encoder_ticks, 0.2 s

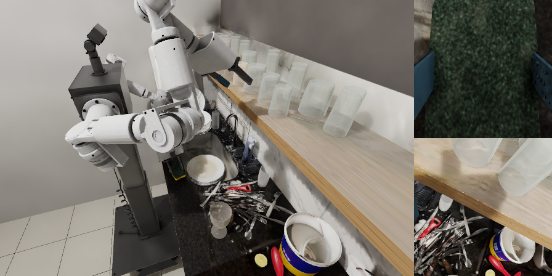R joints 20 54 62 -98 65 131 9, 461 -389 857, 77 2 -64, 33 -87 37, 94. L joints 31 98 23 -90 -35 49 -45, 265 -93 216, 14 -52 -84, -97 -25 0, 61. Camera 180 -932 1083, 25 76 -60, 95 -31 0
2271,2665,2750,936,2788,3538,2151,94,2404,3159,2310,1020,1655,2605,1538,61

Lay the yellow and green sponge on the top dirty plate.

2271,2665,2750,936,2788,3538,2151,94,2367,3136,2275,986,1627,2638,1523,20
